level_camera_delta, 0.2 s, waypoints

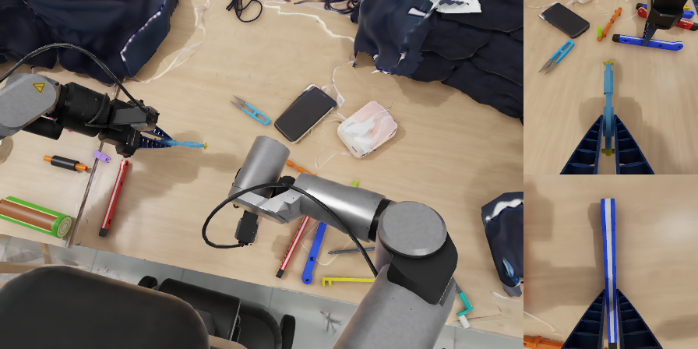R -7 892 141, 0 100 0, -97 0 26, 12. L -219 812 261, 70 71 -9, -9 -3 -100, 13. Camera 911, 0 98 22, 100 0 0

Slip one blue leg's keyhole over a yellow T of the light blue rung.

R500500500500500500488 L527523494501504500487
